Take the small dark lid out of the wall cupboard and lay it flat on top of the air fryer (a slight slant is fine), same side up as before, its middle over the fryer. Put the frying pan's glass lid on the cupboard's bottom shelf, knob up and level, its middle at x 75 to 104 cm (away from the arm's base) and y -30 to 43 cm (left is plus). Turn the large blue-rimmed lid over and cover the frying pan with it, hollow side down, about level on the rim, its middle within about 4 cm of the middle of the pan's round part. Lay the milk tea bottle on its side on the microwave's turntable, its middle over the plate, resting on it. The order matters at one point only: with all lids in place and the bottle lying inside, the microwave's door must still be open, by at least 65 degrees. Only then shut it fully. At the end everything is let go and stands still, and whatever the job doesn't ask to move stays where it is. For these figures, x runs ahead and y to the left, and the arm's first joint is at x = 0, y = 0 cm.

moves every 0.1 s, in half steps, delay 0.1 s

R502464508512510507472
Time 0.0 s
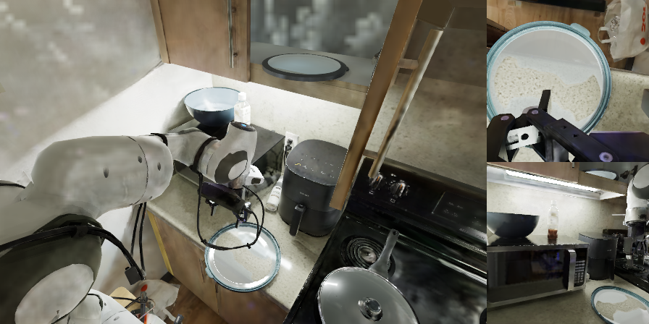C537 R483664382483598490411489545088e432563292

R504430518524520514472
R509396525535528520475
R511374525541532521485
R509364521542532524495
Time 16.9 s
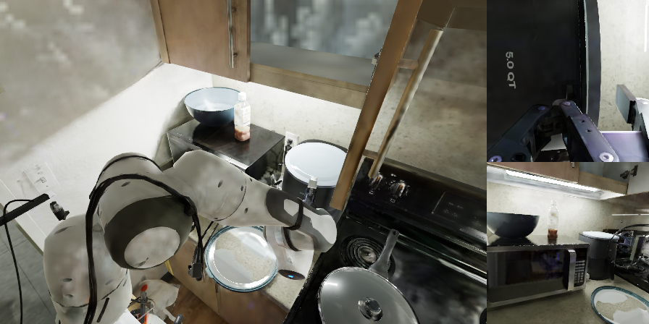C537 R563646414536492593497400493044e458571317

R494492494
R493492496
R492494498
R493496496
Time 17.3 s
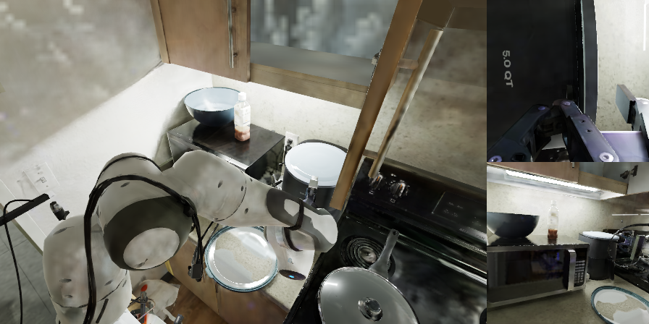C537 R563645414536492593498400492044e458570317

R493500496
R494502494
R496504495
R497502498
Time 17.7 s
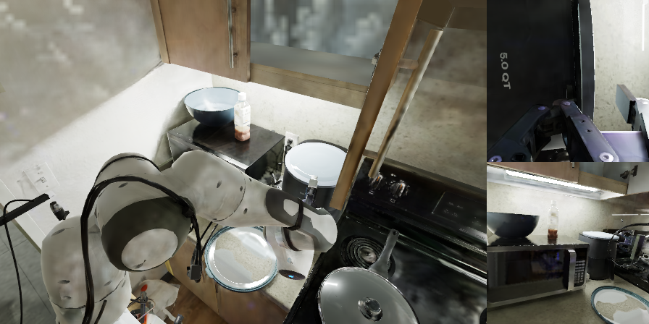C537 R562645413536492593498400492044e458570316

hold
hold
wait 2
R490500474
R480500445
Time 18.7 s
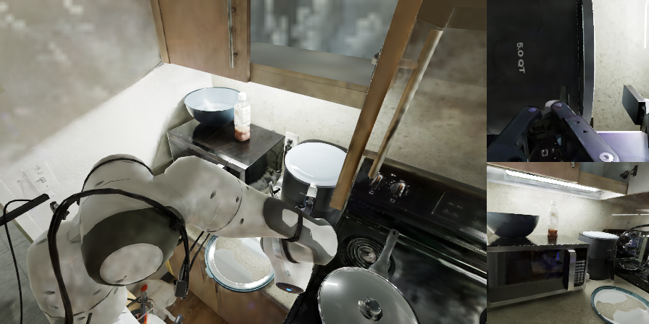C537 R560647399538496593495400498068e454567308

R500508399478512474500
R505510402473512471500
R511512403469512469500
R513514404468510468500
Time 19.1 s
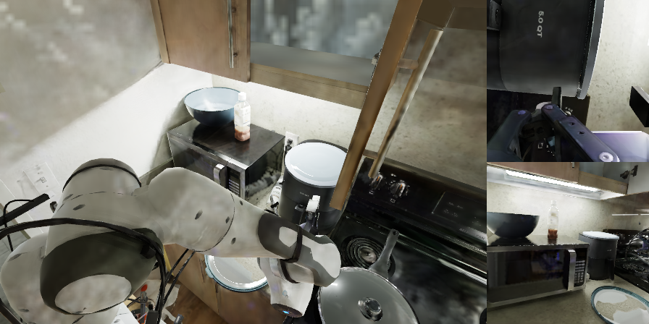C537 R560649386542502591484402510070e451565302

R517516404464508466500
R521518406461508467500
R525518406460506466500
R526518409460504466500
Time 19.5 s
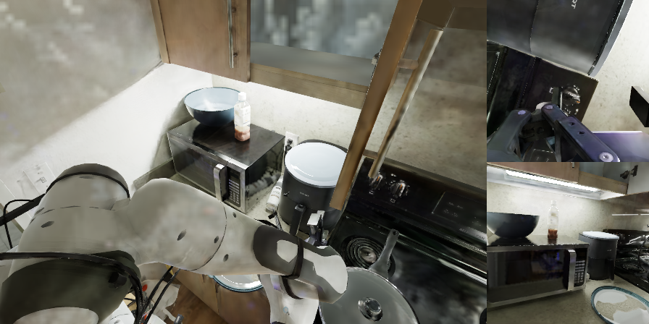C537 R563652372547513587471409530070e448564296

R526520409458504465500
R529522408458502465500
R530522409456502464500
R532522410456500464500
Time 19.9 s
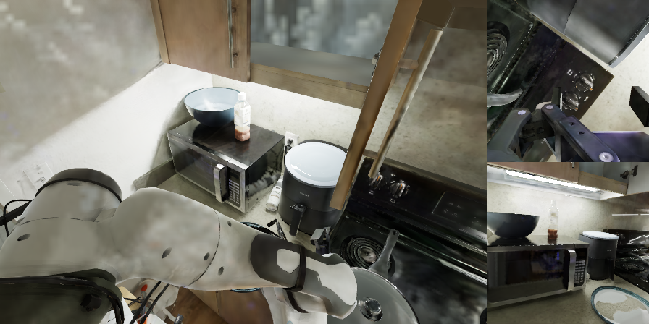C537 R567656358551524582458423549070e446564292

R534522411454500463500
R537522410453500465500
R540522412452500464500
R545520413452498464500
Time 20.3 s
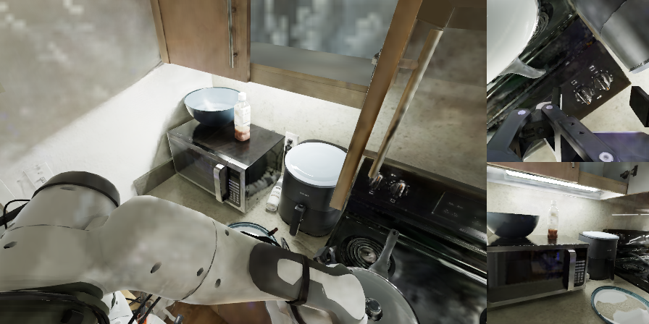C537 R571660344557533575447445564070e445564291

R547520412452498464500
R548520415453498465500
R540516437465498473500
R538518445467498477500
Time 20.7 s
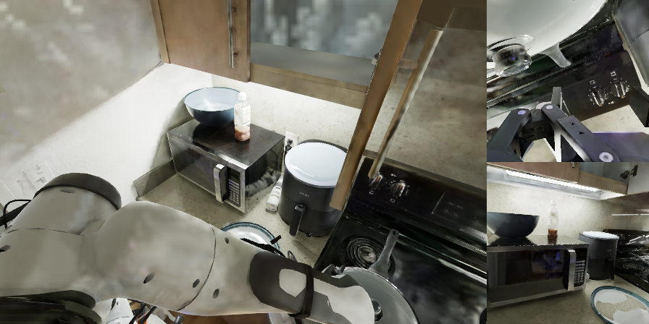C537 R575663331563539567440470574070e445564290

R536520452470498481500
R538520453470500481500
R538518457473500483500
R534514468480500486500
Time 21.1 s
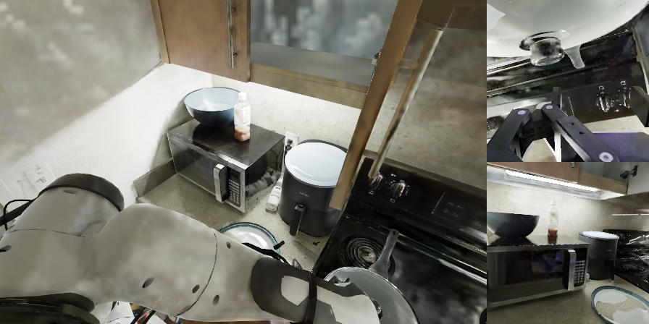C537 R576665325565542563437483576070e445564290

R534510473484500488500
R533510475485502489500
R533510475485502489500
R533510475488502489500
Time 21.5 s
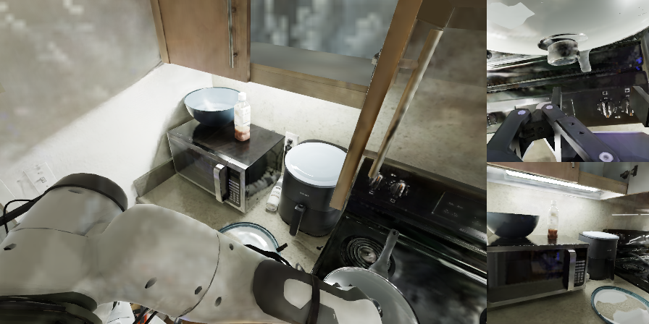C537 R577666323566544561436490577070e446564290

R534508476488502489500
R535508474488502489500
R532506479490504490500
R529506484493504492500
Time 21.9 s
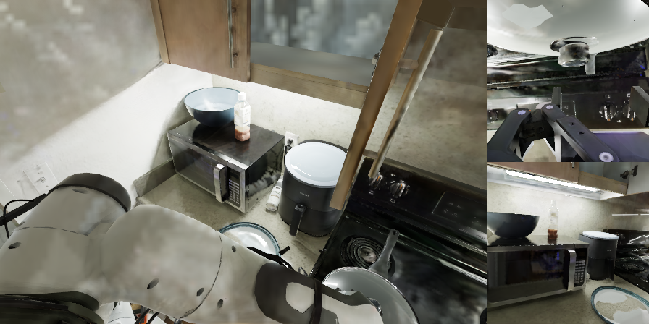C537 R579667320568544559436496577070e447564290

R529504489494504494500
R525504491496502495500
R525502491496502495500
R525502491496502495500
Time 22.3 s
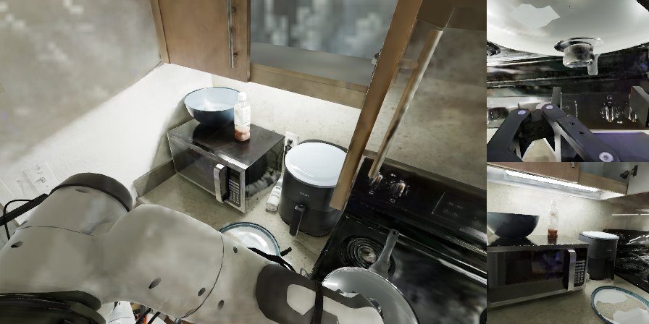C537 R579667319568544558436497577070e448564291

R524504495
R517504498
R510504503
R503500506
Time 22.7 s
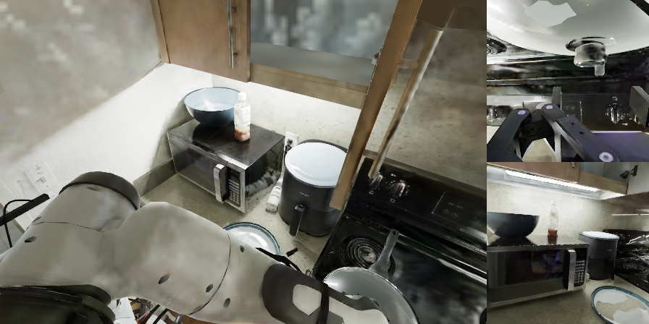C537 R582668318570544556437500578070e450565292

R500498504
R496496503
R497496501
R497496501
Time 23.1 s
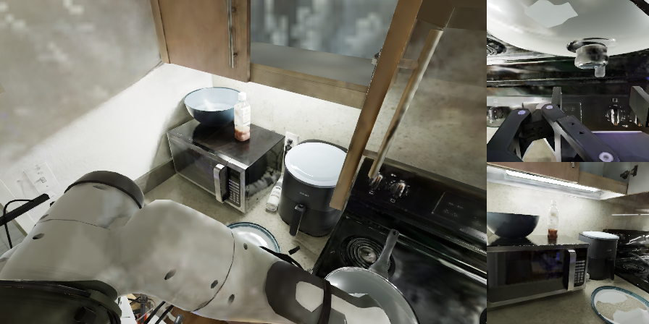C537 R583668318570544556437500578070e450565293

R496496503
R496496503
R495498502
R495498502
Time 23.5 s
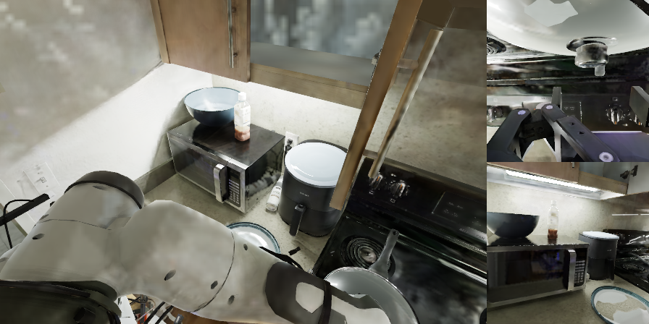C537 R582667319570544557437500578070e450565293

R496498500
R496498500
R496498500
R496498500
R496498500
R496498500
R496500500
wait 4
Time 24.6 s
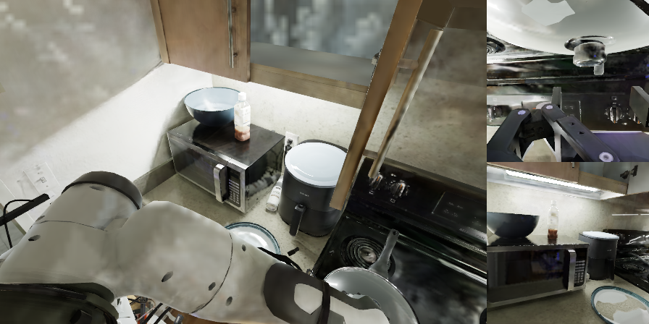C537 R582667319570544557437499578070e450565293

R516520512
R534540526
R543560533
R553576537
R552570534494500503500
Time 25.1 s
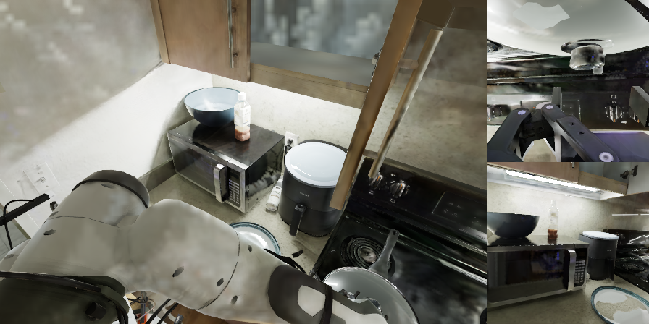C537 R584672322570541558437498578070e455566297

R549560527494500503500
R540540518495500502500
R533526511
R526516508
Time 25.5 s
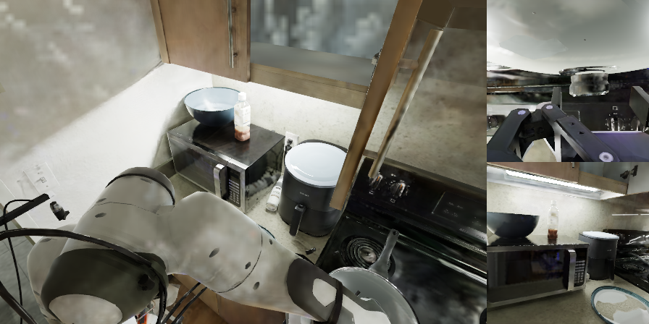C537 R587677324569543558437498577070e460568301

R522512506
R519510506497500501460
R518510505497500501460
R515512506497500501460
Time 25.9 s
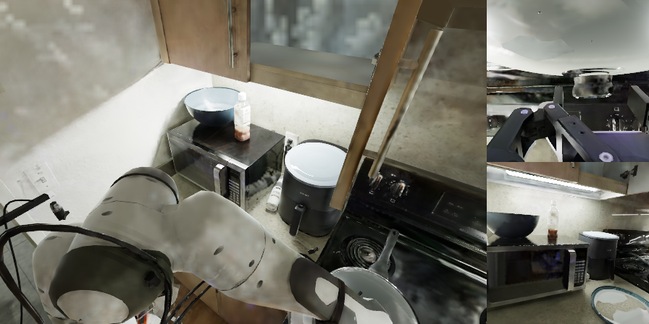C537 R588677324570543558437499577057e461569302

R510512506497500501460
R507508504499500502460
R502506501499500502460
R500506500499500502460
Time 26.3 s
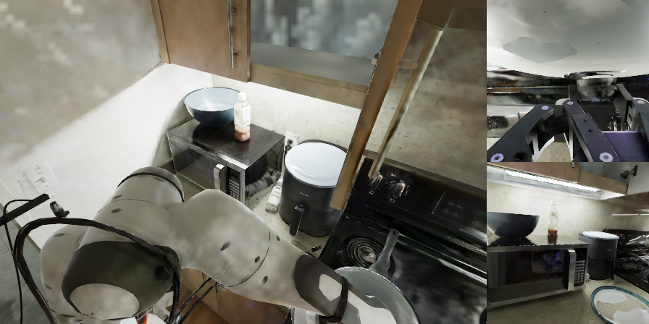C537 R590678325570543557437500577040e463569303

R498506499499500502460
R498506499
R498506499
R498504499
R498504499
R497468501
R494430503
R469402519499492497490
R444376535503486495490
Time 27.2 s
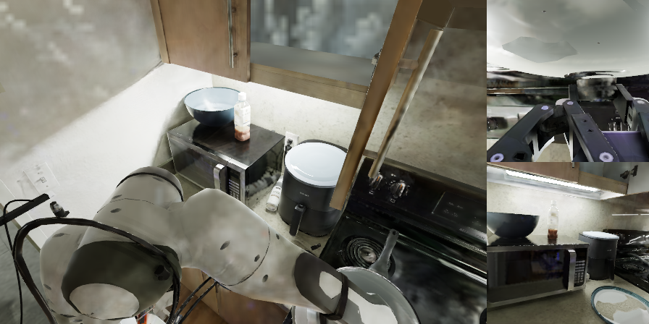C537 R590677326568545557436501577040e460568302

R422372545508482491490
R404380552510478490490
R395394549510478490490
R391404547510478490490
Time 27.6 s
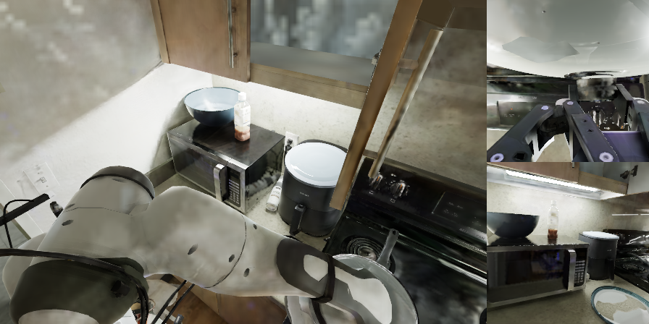C537 R581665334563543565427503569040e450565295

R393408548510478490490
R396410547511478488490
R396410547510478487490
R396410547510478487490
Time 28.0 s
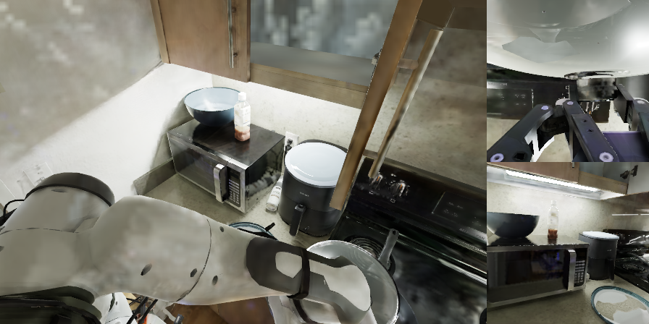C537 R569658342557540572421504561040e440563287

R396410547508476486490
R396408547508476486490
R397408545510478487490
R399408544509478489490
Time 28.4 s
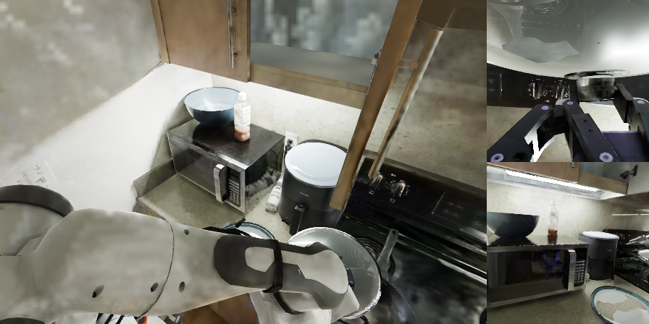C537 R559653348551537578415508552040e432564281

R396402547510478490490
R392396549510476490490
R384378559510476487490
R410396541510482490490
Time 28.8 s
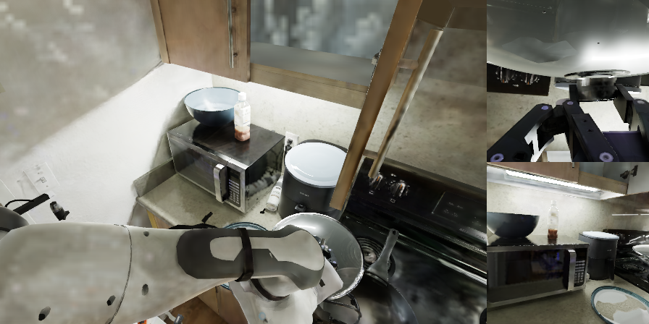C537 R547644357542534584409510541040e423565275

R406386546510482490490
R405376547509480489490
R399358558509478489490
R419382542508486491490
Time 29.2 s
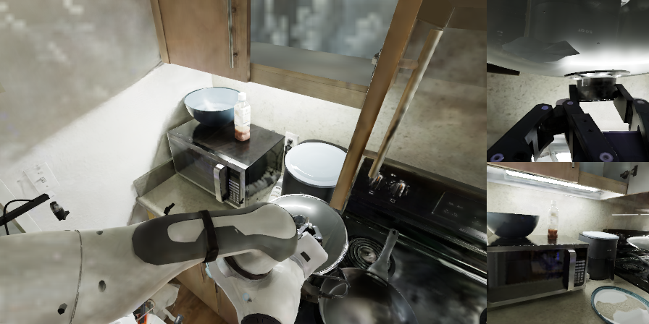C537 R534629368533531589406513530040e413569268

R426370538508488493490
R430362539508488493490
R436342544506488494490
R452366533507492495490
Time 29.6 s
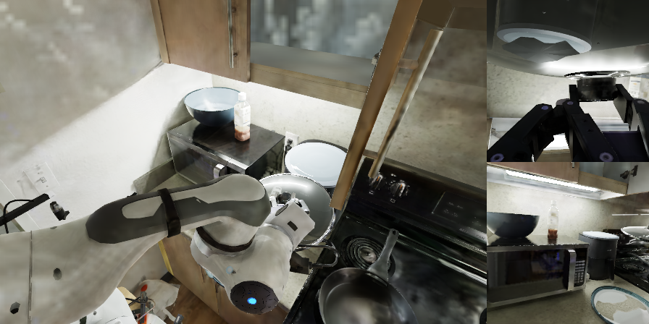C537 R527617374528530591404515524040e407571265

R458354534507494495490
R464346535506494497490
R466328540506494497490
R474356529506496497490
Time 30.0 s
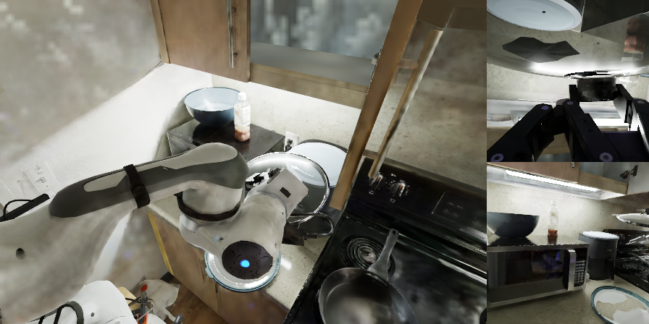C537 R522601381525529592404516522040e404573265

R474350529506496497490
R476346530505496498490
R477328537504494500490
R482360529
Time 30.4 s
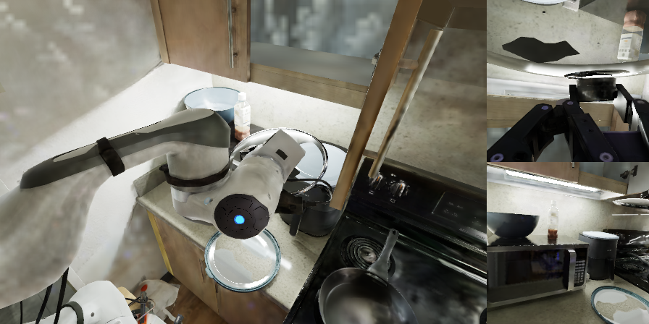C537 R519583387524528593403517520040e404572266

R485356531
R489352535
R492334543502498501490
R494362531
